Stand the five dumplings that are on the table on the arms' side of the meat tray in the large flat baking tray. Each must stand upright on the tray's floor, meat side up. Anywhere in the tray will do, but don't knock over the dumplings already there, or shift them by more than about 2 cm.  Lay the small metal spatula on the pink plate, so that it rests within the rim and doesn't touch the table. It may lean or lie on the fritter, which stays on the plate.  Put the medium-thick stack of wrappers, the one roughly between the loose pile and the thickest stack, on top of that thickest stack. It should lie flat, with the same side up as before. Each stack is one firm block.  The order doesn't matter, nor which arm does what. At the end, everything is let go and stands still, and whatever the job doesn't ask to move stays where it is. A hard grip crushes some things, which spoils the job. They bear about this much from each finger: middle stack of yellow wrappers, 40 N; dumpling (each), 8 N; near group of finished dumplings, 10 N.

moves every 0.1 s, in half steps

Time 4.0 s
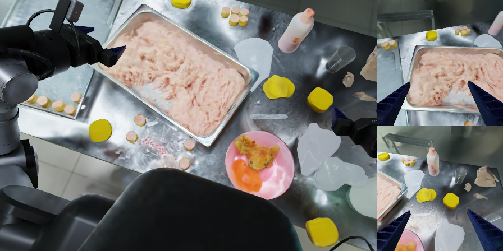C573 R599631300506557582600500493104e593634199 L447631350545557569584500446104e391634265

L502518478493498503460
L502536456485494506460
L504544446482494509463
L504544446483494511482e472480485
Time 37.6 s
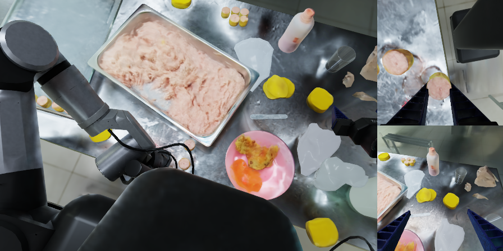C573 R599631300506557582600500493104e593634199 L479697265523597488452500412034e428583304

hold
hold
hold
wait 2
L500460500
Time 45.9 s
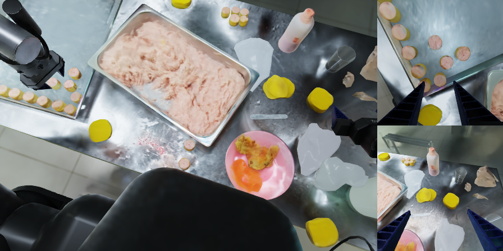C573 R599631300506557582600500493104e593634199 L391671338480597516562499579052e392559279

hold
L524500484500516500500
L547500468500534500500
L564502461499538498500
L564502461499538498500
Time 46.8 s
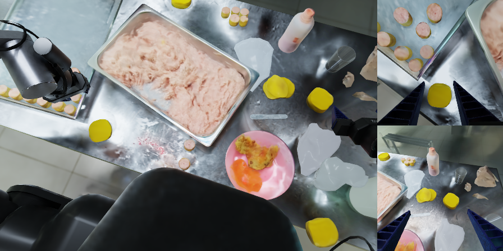C573 R599631300506557582600500493104e593634199 L412671325489596524592500539052e389557274

L561504460499540498500
L561504460499540498500
L560504461499538498500
L560502463500538500500
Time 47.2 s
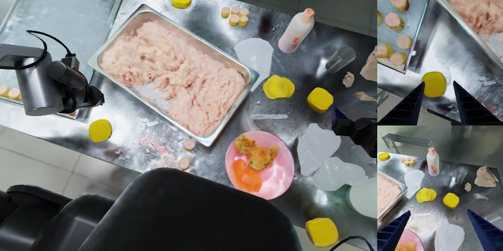C573 R599631300506557582600500493104e593634199 L424672317497597526599500512052e390556274

L560504461500538500500
L561504460500540500500
L559506459498540501500
L559506459497538499500
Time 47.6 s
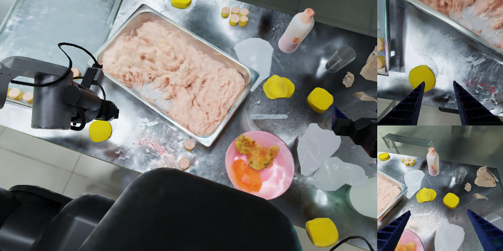C573 R599631300506557582600500493104e593634199 L437673309505596526599500483052e395553278

L559506459500538500500
L559506459500538500500
L560508456497540499500
L559508459498540501500
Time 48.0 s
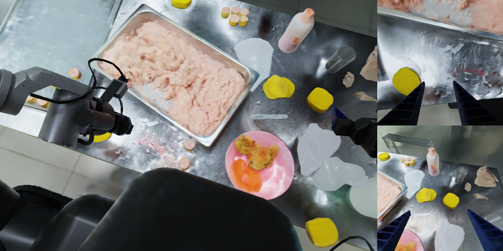C573 R599631300506557582600500493104e593634199 L449674302512596524590500456052e403552283

L559508459498538501500
L559508459498538501500
L557508460500538500500
L558508457499538498500
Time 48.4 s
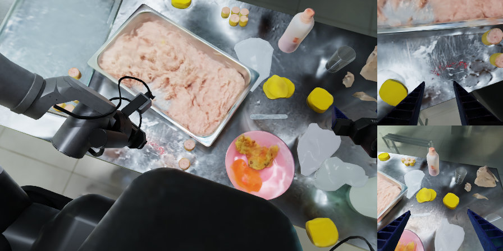C573 R599631300506557582600500493104e593634199 L461675294518596520574500433052e414552289

L556510458498538501500
L557510460498540501500
L560510461500540500500
L558510463500538500500
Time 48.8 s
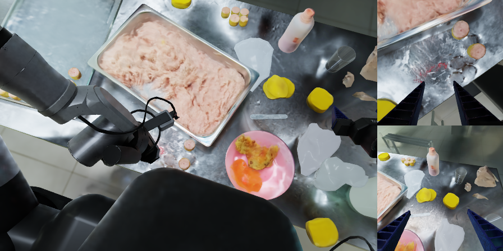C573 R599631300506557582600500493104e593634199 L473677285522597513552500415052e426554293

L558512463500538500500
L558514463499538498500
L534508478499522498500e522520513
L527508482500518500500e515522511
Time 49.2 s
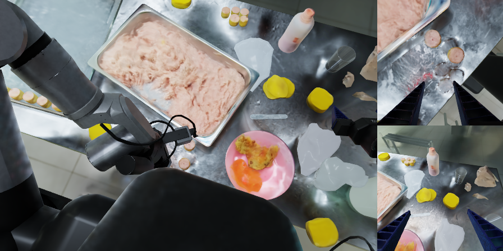C573 R599631300506557582600500493104e593634199 L482679279525597508532500405052e436556295

L532512478500522500500
L536512477500522500500
L523506487500514500500
L516508491e497530514
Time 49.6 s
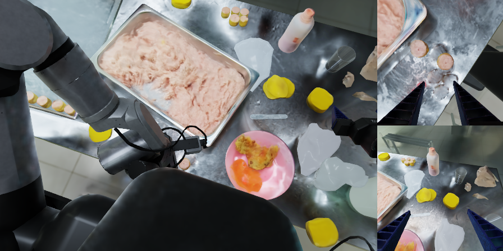C573 R599631300506557582600500493104e593634199 L487681276525597505520500402052e442559297

L514512492e490540519
L515512490
L514510492
L511508495
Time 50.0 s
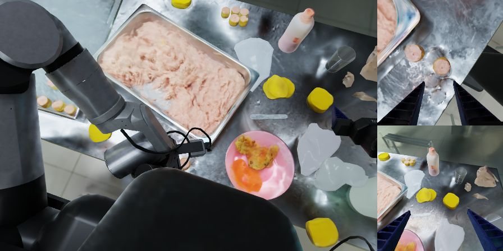C573 R599631300506557582600500493104e593634199 L490683274525597505520500402052e442565299

L509508496e490532513
L509508494e484538515
L508508493
L509506496
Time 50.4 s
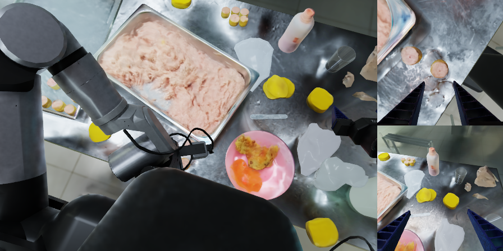C573 R599631300506557582600500493104e593634199 L491685273525597505520500402052e441570301

L506504498
Le493512503
Le491510504
hold
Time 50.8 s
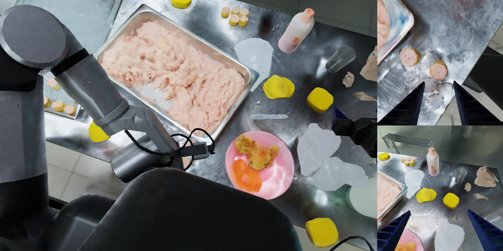C573 R599631300506557582600500493104e593634199 L492685273525597505520500402052e441572302

hold
hold
L506518504500498500495
L513536505500500500495
L512546504498500501495
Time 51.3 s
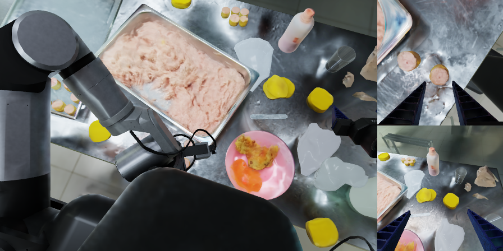C573 R599631300506557582600500493104e593634199 L494690274525597505520500402048e442576302

L512546502498500501495e496566510
L509536501500500500495e485564510
L508526499
L504512500500500500495
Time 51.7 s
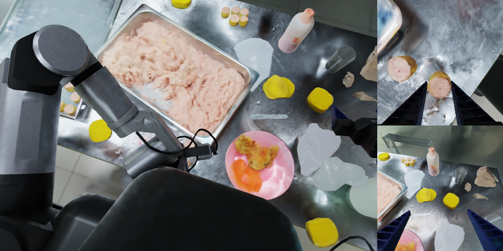C573 R599631300506557582600500493104e593634199 L495696274525597505521500402042e442585304

L502504499500500500495
L502502499500500500495
L502502499500500500495
L500500500500500500495
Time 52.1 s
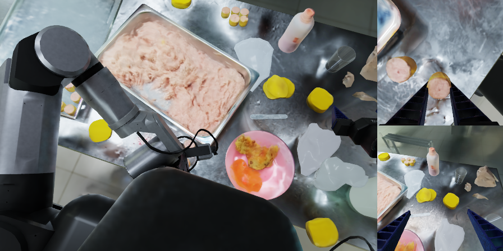C573 R599631300506557582600500493104e593634199 L495697274525597505521499402035e442586304

L500500500500500500495
hold
hold
hold
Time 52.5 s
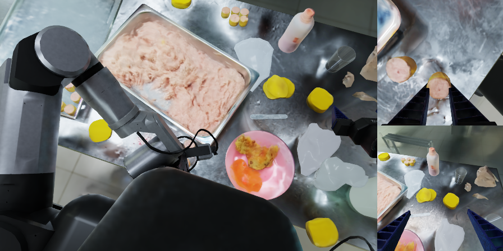C573 R599631300506557582600500493104e593634199 L495697274525597505521499402032e441585304

hold
L500460500
L500420500
L478404520e429430490
L445410535e388432481
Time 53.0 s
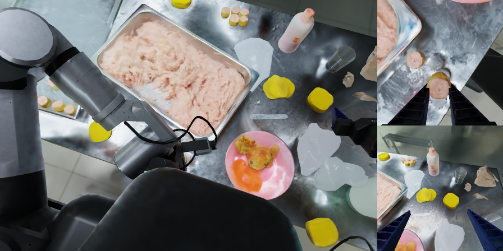C573 R599631300506557582600500493104e593634199 L491682276525597505520499402032e432574302

L425426543
L419434546
L450464527
L490490506
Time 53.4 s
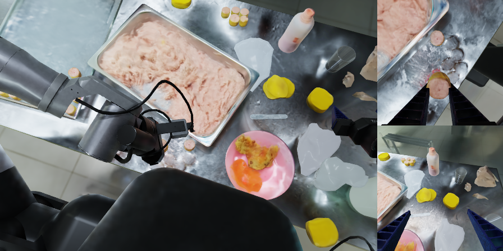C573 R599631300506557582600500493104e593634199 L479671284525597505521500402032e412565295

hold
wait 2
L477500512500488500500
L451498528500476500500
L439496536500470500500
